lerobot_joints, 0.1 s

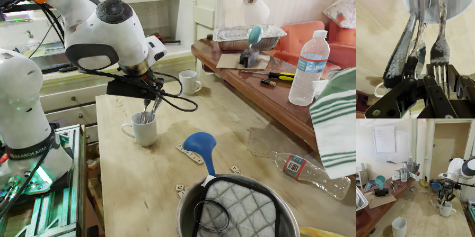R joints 42 -40 -54 -172 2 156 -68, 361 77 150, 22 51 -83, -86 50 9, 25. Camera 254 -590 496, 25 78 -57, 94 -33 -5
{"j1.pos": 41.9, "j2.pos": -40.3, "j3.pos": -53.7, "j4.pos": -171.7, "j5.pos": 2.4, "j6.pos": 156.1, "j7.pos": -68.0, "grip.pos": 29}

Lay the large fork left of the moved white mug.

{"j1.pos": 41.0, "j2.pos": -41.0, "j3.pos": -52.2, "j4.pos": -171.2, "j5.pos": 2.3, "j6.pos": 154.7, "j7.pos": -66.9, "grip.pos": 0}
